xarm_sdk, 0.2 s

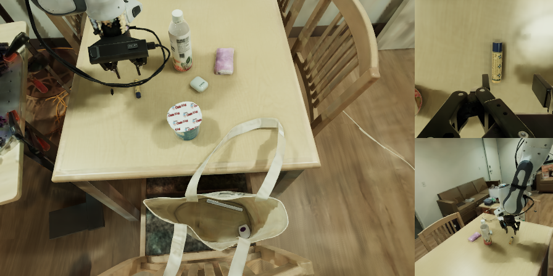R 473 -68 85, -2 -1 -100, -100 3 2, 55. Camera 558 -645 707, 12 44 -89, 96 -26 0
arm.set_servo_cartesian([473.2, -67.7, 84.7, 178.7, -0.8, -91.9])
arm.set_gripper_position(532)

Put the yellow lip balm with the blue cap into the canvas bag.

arm.set_servo_cartesian([481.6, -69.2, 71.8, 179.8, -0.2, -91.3])
arm.set_gripper_position(540)
